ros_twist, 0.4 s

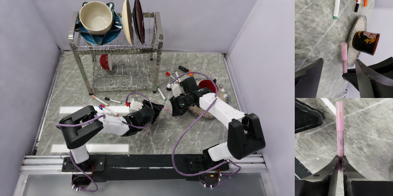R 244 -146 83, 18 51 -84, 69 -67 -27, 10. L 262 -66 80, 78 -42 -47, 34 -35 87, 61. Camera -172 20 956, 50 -3 -87, -1 -100 2

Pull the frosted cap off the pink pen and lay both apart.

right_twist: {linear: {x: -0.001, y: 0.002, z: 0.002}, angular: {x: 0.01, y: 0.01, z: 0.00}}
right_gripper: {position: 0.000}
left_twist: {linear: {x: -0.003, y: -0.004, z: 0.001}, angular: {x: -0.01, y: -0.01, z: 0.00}}
left_gripper: {position: 0.060}
